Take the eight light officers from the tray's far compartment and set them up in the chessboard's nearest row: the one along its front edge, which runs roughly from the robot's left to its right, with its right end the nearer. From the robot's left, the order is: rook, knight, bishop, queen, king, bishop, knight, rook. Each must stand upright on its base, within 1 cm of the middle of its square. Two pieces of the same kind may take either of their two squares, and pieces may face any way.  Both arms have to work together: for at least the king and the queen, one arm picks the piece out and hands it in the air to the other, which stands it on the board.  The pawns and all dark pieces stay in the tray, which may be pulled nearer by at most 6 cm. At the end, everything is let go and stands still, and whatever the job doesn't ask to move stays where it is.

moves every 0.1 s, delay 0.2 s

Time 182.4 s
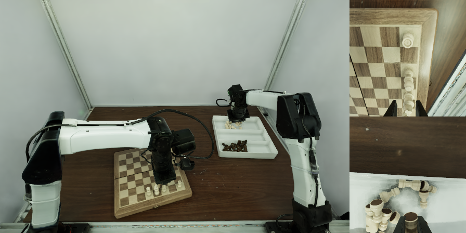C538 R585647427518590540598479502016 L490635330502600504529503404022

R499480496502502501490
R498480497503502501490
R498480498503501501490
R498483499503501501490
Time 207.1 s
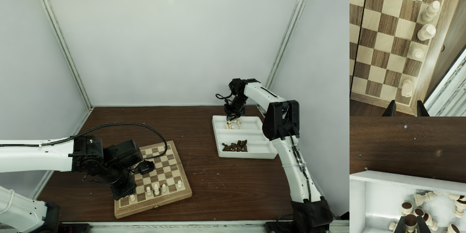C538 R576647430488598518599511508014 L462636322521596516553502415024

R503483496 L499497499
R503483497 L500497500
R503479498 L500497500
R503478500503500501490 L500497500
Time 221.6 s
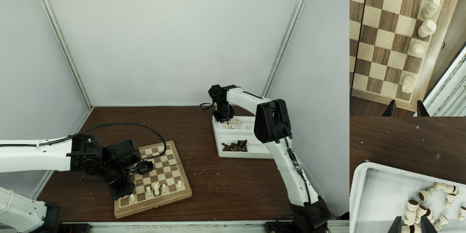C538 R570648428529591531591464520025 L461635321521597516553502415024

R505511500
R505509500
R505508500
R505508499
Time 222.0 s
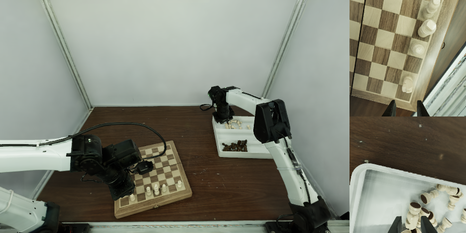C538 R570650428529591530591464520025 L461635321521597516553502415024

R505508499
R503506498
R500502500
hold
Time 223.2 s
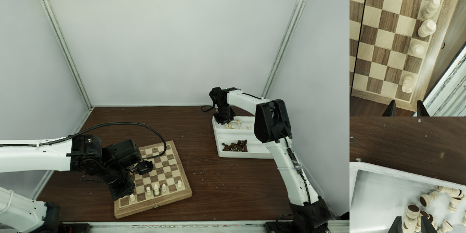C538 R571652428529591529591464521025 L461635321521597516553502415024

R501500500
R503501501
R504503501
R504505502
R504506504
R505506505
R505507506
R504507504
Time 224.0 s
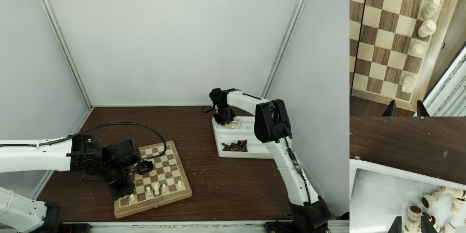C538 R572653428529591529591464522025 L461635321521597516553502415024

R504507503
R503505502
R503504502
R503504502
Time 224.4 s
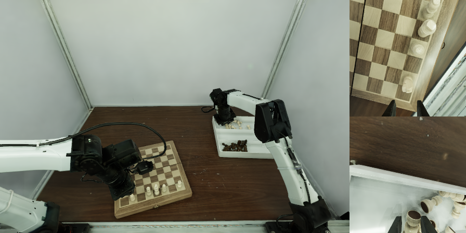C538 R572654429529591529591464521025 L461635321521597516553502415024

R503504501
R503503501
R502502500
hold
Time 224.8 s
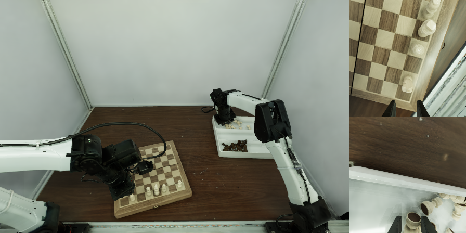C538 R573655429529591529591464521025 L461635321521597516553502415024

hold
hold
hold
R499500500500500499485
R499499500500500500485
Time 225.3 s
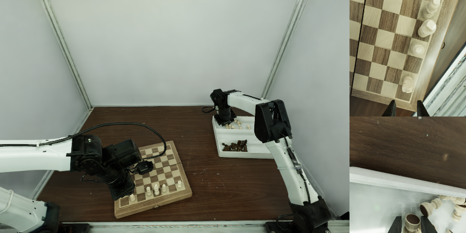C538 R573655429529591529591464521025 L461635321521597516553502415024

R499499500500500500490
R499499500500500500494
R499499500500500500494
R499499500500500500494
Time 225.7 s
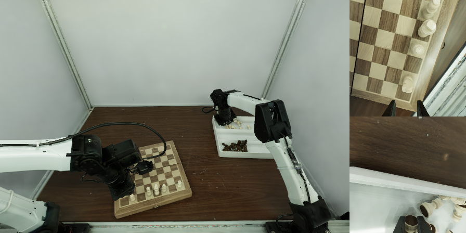C538 R573655429529591529591464521016 L461635321521597516553502415024

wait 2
R500497500
R500496500
R500491500
R499486499
R496479497
R494474495
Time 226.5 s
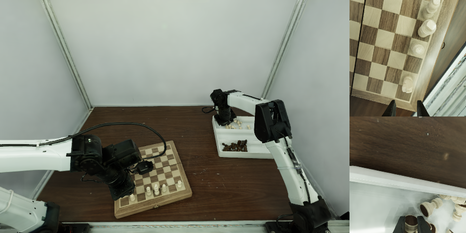C538 R573655429529591529591464521016 L461635321521597516553502415024

R492468491
R489463488
R487462488
R487462490504501501490
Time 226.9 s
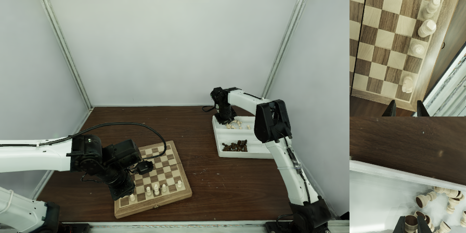C538 R573652427530592527591464522016 L461635321521597516553502415024

R492464495505501501490
R496463500507502501490
R499464503507502502490
R499464504508502502490
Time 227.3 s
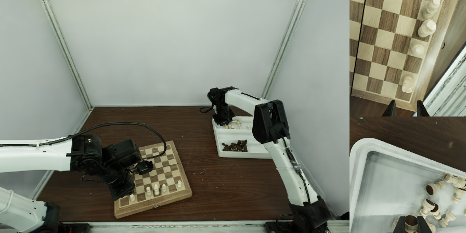C538 R570651424530592524590464524016 L461635321521597516553502415024

R499465504508502502490
R499466504508502502490
R499468503507501501490
R499477502505501500490
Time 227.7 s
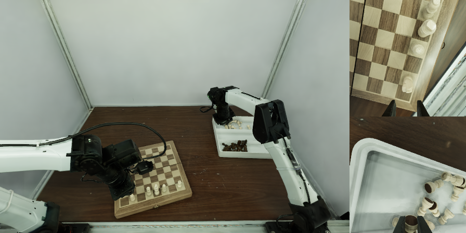C538 R570649424530592524591464523016 L461635321521597516553502415024

R500490501
hold
R500508499
R500508499
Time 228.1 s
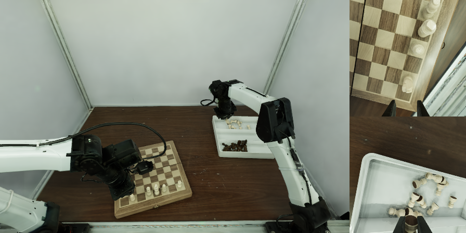C538 R569640425529591530591464520016 L461635321521597516553502415024

R500508500
R500508500
R500508500
R500508500
R500508500
R500507500
R500507500
R500505500
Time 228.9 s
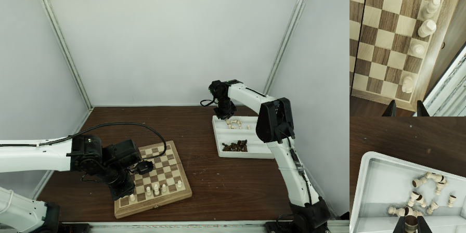C538 R570641425530591530591464520016 L461635321521597516553502415024

hold
hold
hold
R497494497500501503490 L505498502501503501510
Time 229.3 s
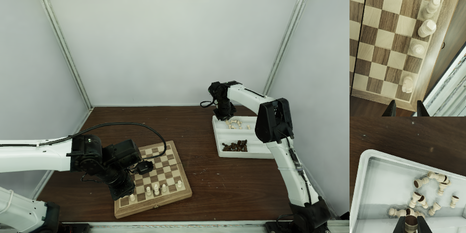C538 R570642424530591529591464520016 L461635321521597516553502415024

R493488493498502506490 L509496505503505502510
R486479483496504512490 L520492512507510504507
R478471474493506518490 L530486517511514506500
R473474465490508523490 L537483522515518507500
R470473459488509526490 L537482524517520509500
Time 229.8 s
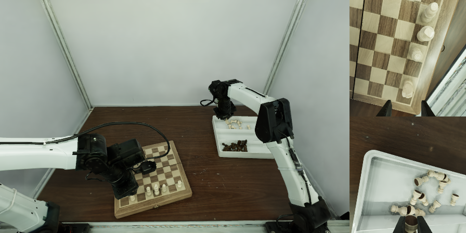C538 R568640423527592527593467519016 L464635323519597517550505413034

R476476466491508521490 L522487518513516508500
R475473465491509521490 L521487519514516509500
R473473463489509522490 L522486520515517511500
R478477467491507519490 L520487517512515509500
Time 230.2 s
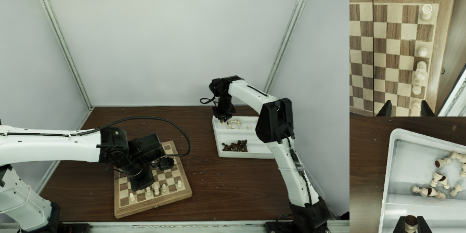C538 R562638416512598517598485513016 L476631329518595525534518408034

R477478464488508520490 L523487518513516510500
R475477461487510521490 L522486520514517511500
R479478468490508518490 L519486516513514509500
R476477464488509519490 L523486518514516509500
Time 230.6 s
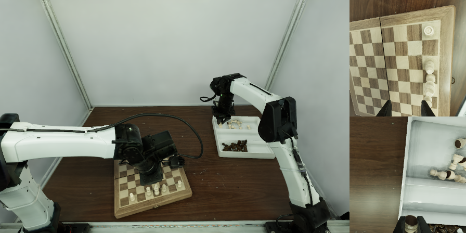C538 R557636409499600508600501506016 L484629334515593533520529406034

R474475462486510520490 L523486519515517511500
R477476468488508517490 L521486517513514509500
R476476464486509518490 L524486519514516509500
R474476461485510519490 L524486519515517511500
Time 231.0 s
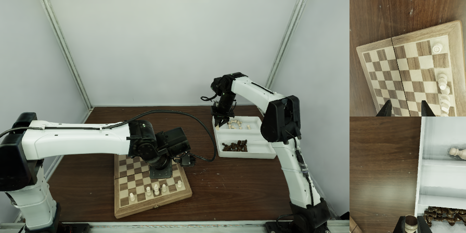C538 R552634402486599498599514497016 L493625339515590541504541409034

R479476466487509517490 L520485516512514509500
R476473465486509518490 L525485518514515510500
R473471464485510519490 L525485519515517511500
R478475468486508516490 L521486516513514509500
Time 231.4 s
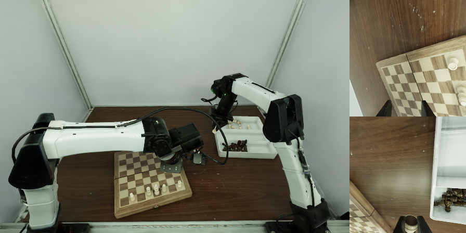C538 R547633395474596488596524486016 L501623344516586548489550414034

R476475464484509517490 L524486517514516510500
R473473463482510518490 L527484519515517511500
R478475467485509516490 L524484516513514508500
R476476468485509517490 L524485517514515509500
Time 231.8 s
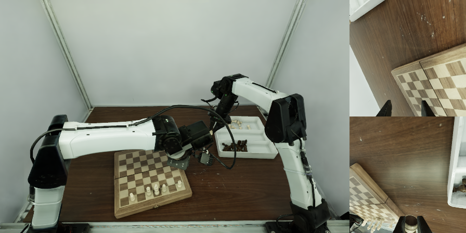C538 R541632388463591480591532475016 L509620349517582554473557422034

R476478470485509517490 L522486516513514510500
R477480472486509516490 L525483516513514508500
R478481476487508515490 L523487517512512507500
R480481479490507514490 L515493515511510507500
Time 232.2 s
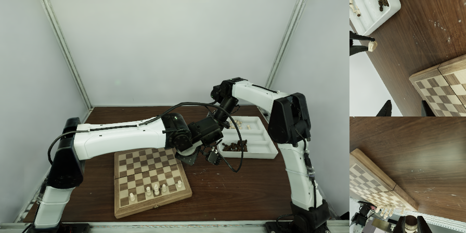C538 R537632381453583470586535462016 L517617353520578560459562433034

R483481482491506513490 L514493515510508505500
R485481484493505512490 L514492514509507503500
R487479487495504511490 L512491512507505502500
R490479489496503510490 L509492512506503501500
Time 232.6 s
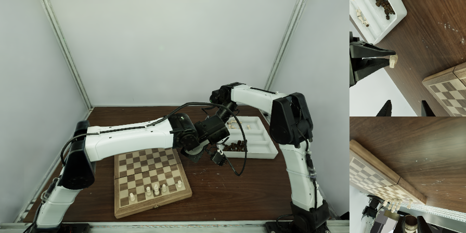C538 R533633376447577466581535453016 L522617356521575562448563442034

R491479490497502509490 L507494512505501500500
R492479490497501509490 L505497513505500500500
R493480489497501508490 L505498515504500500500
R494480489497501508490 L503497515504499499500
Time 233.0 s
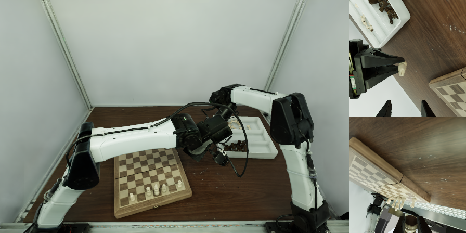C538 R532633376444575465579536451016 L525617357523574563444563447034

R495480489497501508490 L502496515504499499500
R495480490498501508490 L501494512504499498500
R495479491498501507490 L501495510503499499500
R495480493499501507490 L500495509503498499500
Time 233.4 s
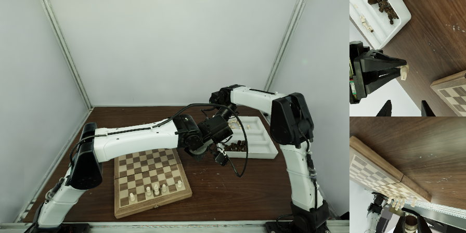C538 R531633375443574464579537450016 L526618359523573564443563448034

R496485495499500505490 L499496508503498499500
R497494496498500503490 L499496508503498499500
R499501497 L499496508503498499500
R500504499 L498497507
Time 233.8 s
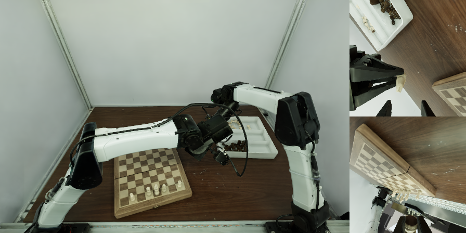C538 R530627374438571466576542450016 L526618359524573564443564448034

R501505499 L498498506
R501505499 L499499504
R501505499
R501505499
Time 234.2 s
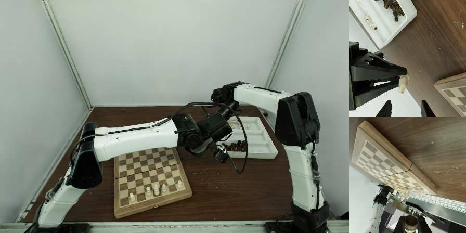C538 R530627373437569465575543450016 L526617361523571566445566449034

R501505500
R501505500
R501505500
R501505500
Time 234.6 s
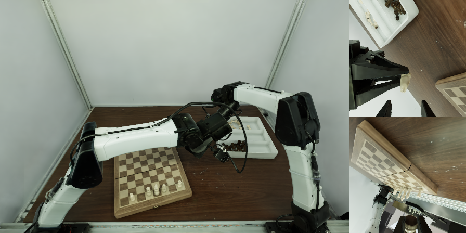C538 R530627373437569465575542449016 L526617361523571567445566449034

R501505501
R501504501
R501504501
hold
hold
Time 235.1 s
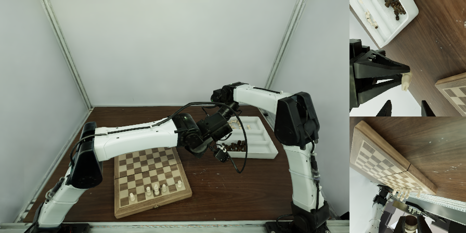C538 R530628373438569464575541449016 L526617361523571567445566449034

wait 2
L500501500498500501500
L500501500497500502500
L500501502495500503500
L500499504492499503500
L498498504491499503500
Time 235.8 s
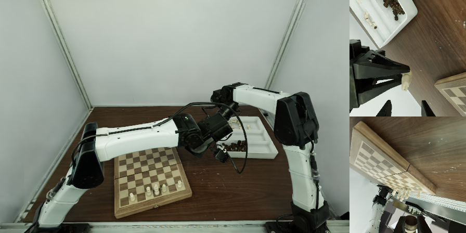C538 R530628373438569464575541449016 L527617361523571566444565449034

L496499503491499503500
L492504500492499504500
L493506498493499503500
L495509500495499502500
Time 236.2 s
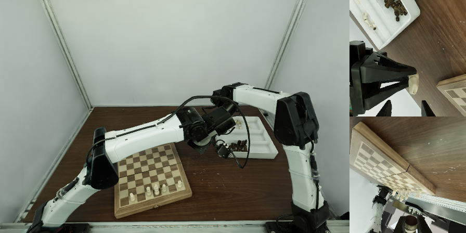C538 R530628373438570464576541449016 L528616364521575563444562446034

L497510503496499501500
L498506503497499500500
L500507504497499499500
L501507504
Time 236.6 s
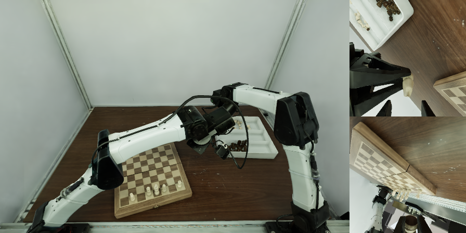C538 R530628373438570464576541449016 L527618365519577561442559444034

L502506504
L503507505
L504509506
L504509504
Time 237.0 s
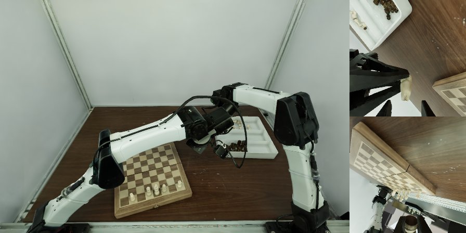C538 R530628373438570464576541449016 L527620366518578560442558443034

L503509503
L503508502
L503506502
L503505502
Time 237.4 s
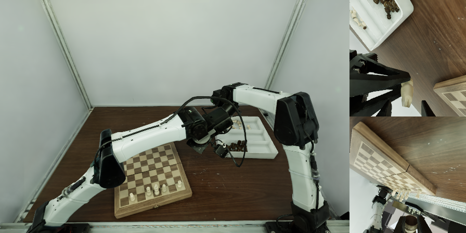C538 R530628373438570464576541449016 L527621367518578560443558442034

L502505501
L502503500
L502501500
hold
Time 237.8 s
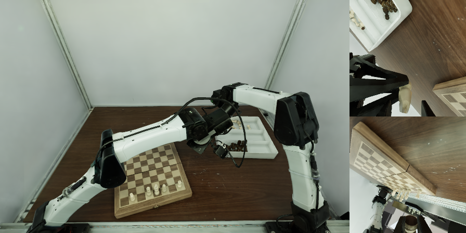C538 R530628373438570464576541449016 L527623368518578560443558442034

hold
hold
hold
L500498500
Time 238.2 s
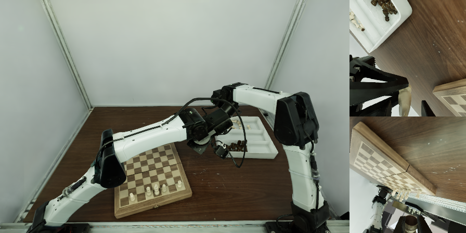C538 R530628373438570464576541449016 L528623368518578559443558442034

L500497500
L500497500
L500497500501500500473
L500497500501500500473
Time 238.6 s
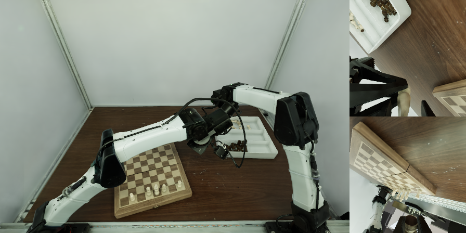C538 R530628373438570464576541449016 L528624368519579559443557442034

L500497500500500500483
L498498499
L498498499
L498498500
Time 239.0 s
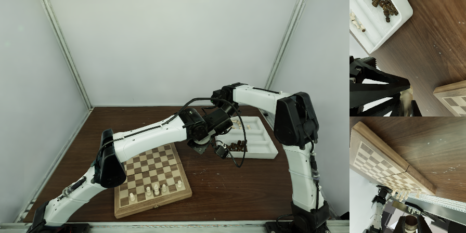C538 R530628373438570464576541449016 L528624368519578559443558442012

L499498500
hold
hold
hold
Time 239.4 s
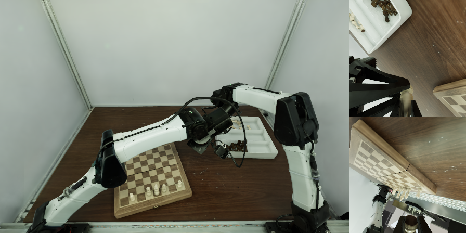C538 R530628372438569463575541449016 L528623368519579559442557442012

R501500501501500499514
R501500501501500499511
R505495503501500499509 L499497498
R508489505 L499495496
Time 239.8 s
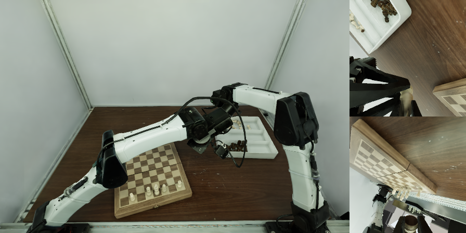C538 R530628373438569463576541449022 L528623368519579559442557442012

R515483513501504499474 L494493489498498500490
R521478521501508498474 L489490482496497500490
R529483527501514493487 L481492472490493500490
R532487531500519491500 L474493464485490500490
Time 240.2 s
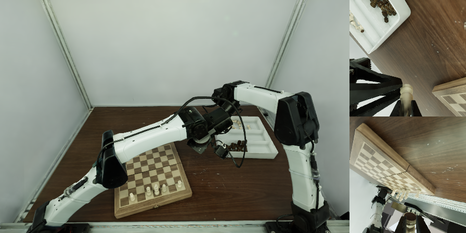C538 R532626375439571466576541450007 L527623367518580558442556441012

R522493521499516492500 L479491467487491499490
R522493524500518492500 L476494462484490499490
R523494528502520491500 L474497458481489499490
R519492525503517493500 L478496463483491498490
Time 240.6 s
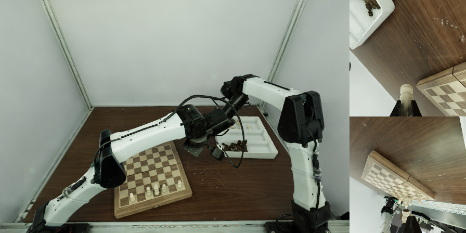C538 R541624383440577476571536439000 L521624362511585551446548431012

R522492531505519493500 L476496460481490498490
R524493535506521492500 L475498457480488498490
R518491530506517494500 L479500463483490499490
R521494533507519493500 L477501461481489499490
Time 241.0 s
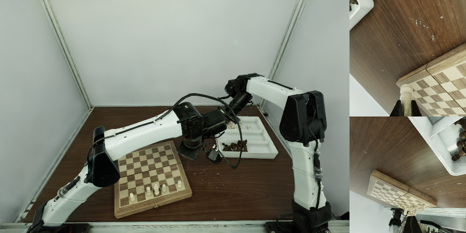C538 R548626388446582483564528429000 L515624354506592538453537419012

R523498536507520492500 L475501458480489499490
R519498531507518494500 L477501462482490499490
R522503534507519493500 L477500462482490499490
R524508536507521492500 L478500462481489498490
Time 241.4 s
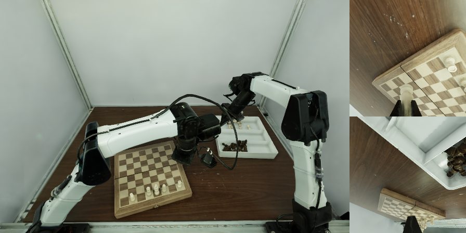C538 R555628396452587495554525420000 L508627346501597524462523410012

R520508531505518493500 L480502465483490499490
R524512534505520492500 L483507468484491498490
R527516535504522491500 L487510473486492497490
R522516532503519492500 L489510478489493498490
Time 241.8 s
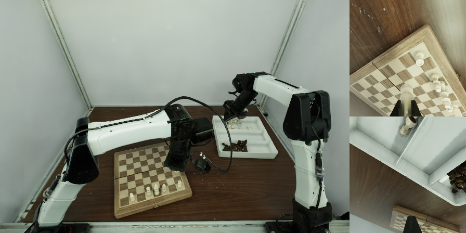C538 R561629404459591507543526414000 L502628338499600510470509405012

R525517535503521491500 L495513485492495497490
R528517539503522491500 L500516491495496496490
R522512535504518493500 L500513492496497496490
R526511537504520492500 L501508494497498496490
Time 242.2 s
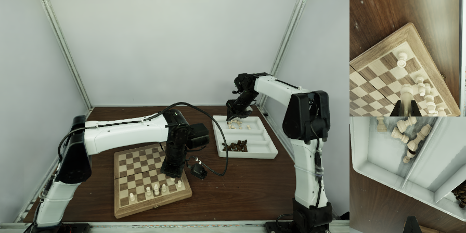C538 R568632410469594515531525408000 L498633333497600501475501403012

R529511538504522490500 L502503495498498495490
R523509532504519492500 L500500495498498496490
R525513529503519492500 L498498494498498497490
R525514524501518492500 L498496494498499497490
